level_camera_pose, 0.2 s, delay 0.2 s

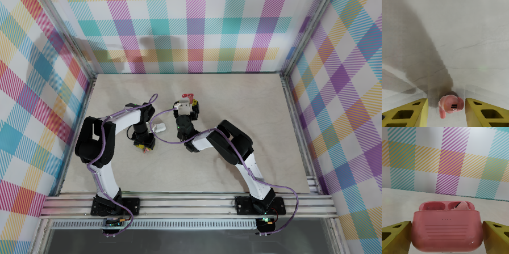R -29 810 607, 7 0 100, 98 -17 -7, 60. L -229 924 420, 0 98 -20, 97 -5 -25, 32. Camera 942, -1 87 50, 100 1 0
R493703402507500600598483493060 L443731355500598480597495475032

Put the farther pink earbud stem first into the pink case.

R493703402507500600598483493019 L443731354500598480597495474024
